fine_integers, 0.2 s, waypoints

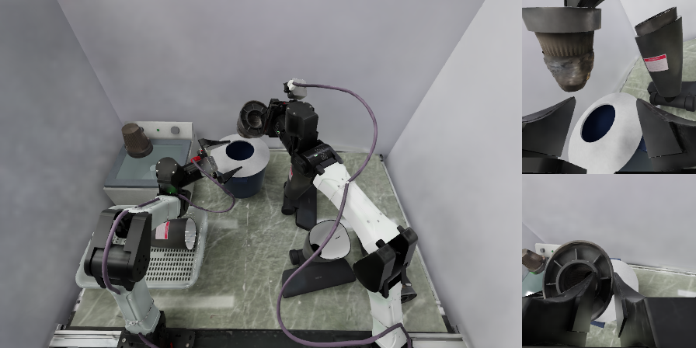R 537 37 393, 92 37 -8, 34 -90 -26, 24. L 478 140 281, 45 -87 20, -69 -48 -54, 87. Camera -60 33 867, 63 2 -78, 6 -100 2
53721,3664,39349,-20286,-1216,-17868,2368,47805,14026,28092,11809,-13207,21038,8700

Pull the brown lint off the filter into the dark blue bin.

53893,3552,38756,-20480,-1237,-17819,0,51462,16296,29406,12390,-12771,22167,8686
